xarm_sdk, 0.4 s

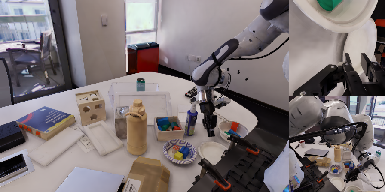R 339 -215 51, -56 43 -71, -56 43 70, 23. Camera 35 516 639, 65 -60 -47, -67 -75 2
arm.set_servo_cartesian([339.5, -214.8, 51.5, 135.2, -0.2, -127.5])
arm.set_gripper_position(224)

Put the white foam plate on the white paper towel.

arm.set_servo_cartesian([334.9, -212.4, 53.5, 132.5, -0.2, -129.3])
arm.set_gripper_position(226)
